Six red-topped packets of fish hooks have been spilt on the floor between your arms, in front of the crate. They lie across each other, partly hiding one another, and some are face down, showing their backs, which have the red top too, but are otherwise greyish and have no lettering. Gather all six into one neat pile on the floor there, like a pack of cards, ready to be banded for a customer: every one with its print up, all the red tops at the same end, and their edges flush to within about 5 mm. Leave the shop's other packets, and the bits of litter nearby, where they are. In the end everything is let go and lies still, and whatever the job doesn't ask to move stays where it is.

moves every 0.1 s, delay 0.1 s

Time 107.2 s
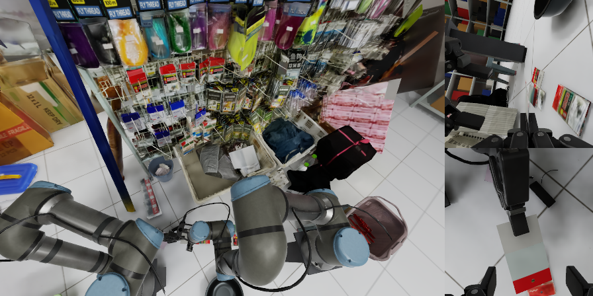C556 R474772279480598502542507591076 L464781279598517499484589458003

R501500500487561501500 L500500500438489500497
R501500500488561501500 L500500500439489500497
R501501500488562501500 L501499500439489500497
R500501500488561501500 L500499500439489500497
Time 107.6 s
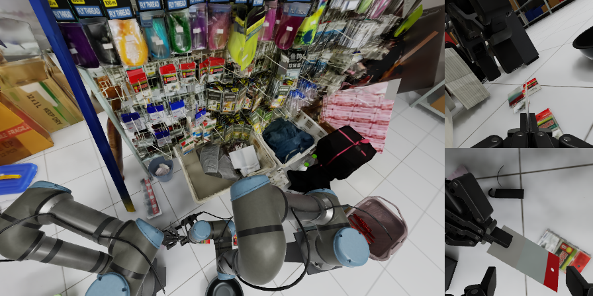C556 R474772279480598502592518534076 L464781279599517500494533406003

R500501500487561501500 L500499500439490500497
R501500500487561501500 L499500500439490501497
R501500500487561501500 L500500500439490501497
R501500500488561501500 L499500500438489501497
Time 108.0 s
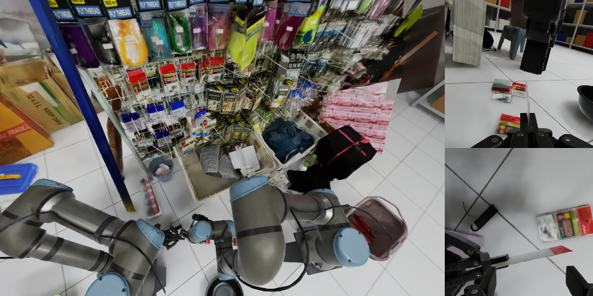C556 R474772279480598502588518457076 L464781278598517499507458409003

R500500499488561501500 L500500500438489500497
R500501499488561501500 L500500499438489500497
R500501500488561501500 L500500500439489500497
R501501500487561501500 L499500500439489501497
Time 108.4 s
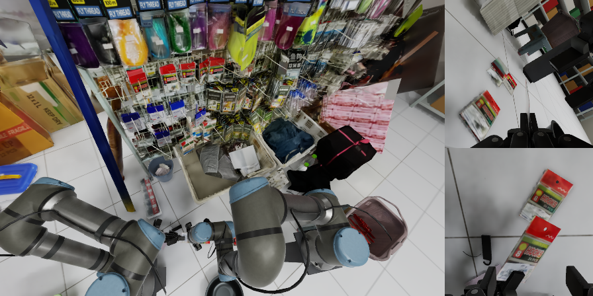C556 R474772279480598502533509406076 L464781278599517500516407466003

R501500500492539501500 L499500500461493500497
R500500500496517500500 L499500500483497500497
hold
hold
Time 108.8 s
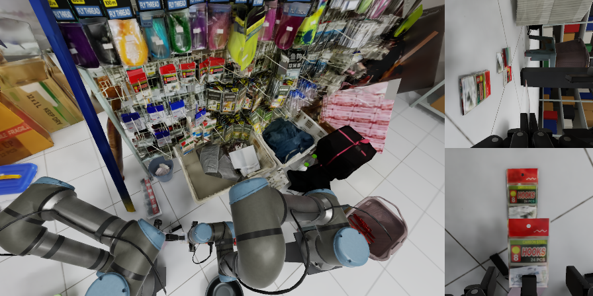C556 R474772279481598502499502400076 L464781278599517500517401500003

hold
hold
R497512499
R493537500499500497500
R491549500498500496500
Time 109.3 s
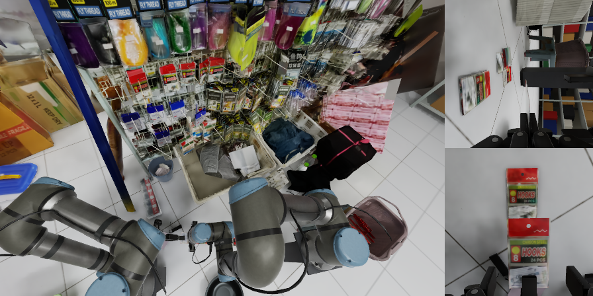C556 R473776279481598501499501400076 L464781278599517500517401500003

R496535501498500496500
R500512500
R502501500
hold
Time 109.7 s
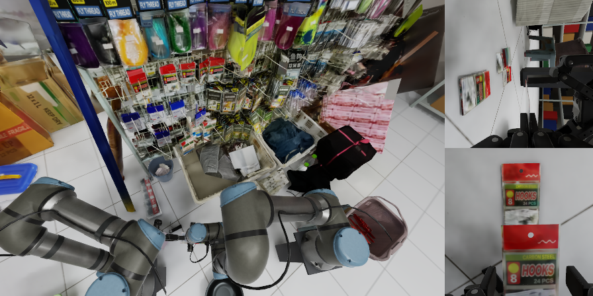C556 R472785279484599500499500400076 L464781278599517500517401500003

hold
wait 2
R500500500500500500490
R500500500500500500490
R500500500500500500481
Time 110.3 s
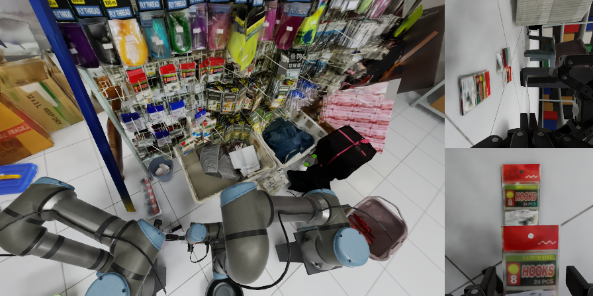C556 R472785279484599500499500400067 L464781278599517500517401500003

R500500500500500500490
R500500500500500500476
R500500500500500500483
R500500500500500500483 L500500500500500500540
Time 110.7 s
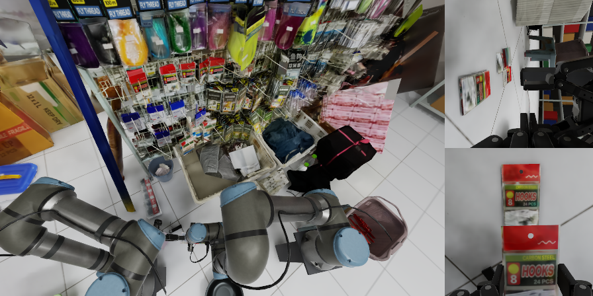C556 R472785279484599500499500400059 L464781278599517500517401500003

R500500500500500500483 L500500500500500500540
L500500500500500500540
L500500500500500500529
L500500500500500500516
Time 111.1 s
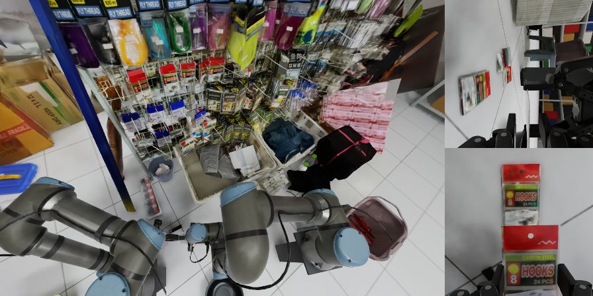C556 R472785279484599500499500400059 L464781278599517500517401500041

hold
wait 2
R505503501
R511506501500500499490
R515508501500500498490
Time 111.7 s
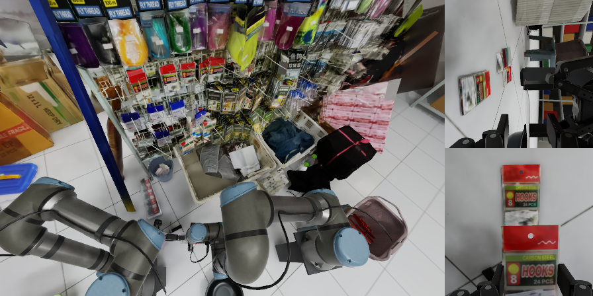C556 R472785279484599500499500400059 L464781278599517500517401500044

R516509500
R516509500500500498490
R516509500
R515508501500500498490
